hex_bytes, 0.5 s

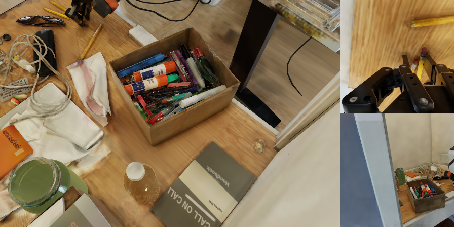R -264 558 599, -31 94 15, -43 0 -90, 28. Camera 572, 0 89 45, 100 0 0

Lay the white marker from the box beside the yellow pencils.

802804800800800800ADD
